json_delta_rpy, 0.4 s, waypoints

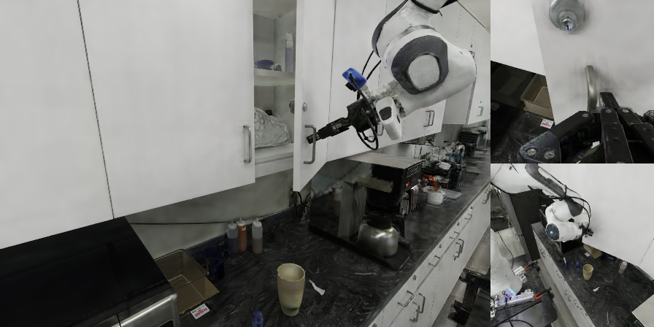R 556 -38 596, 83 32 -46, 35 -94 -2, 0. Camera 147 513 685, 77 -59 -23, -61 -79 -2

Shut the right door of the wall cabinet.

{"arm": {"position": {"x": 63.3, "y": 41.4, "z": -11.8}, "rotation": {"roll": -1.8, "pitch": 0.8, "yaw": -3.0}}}
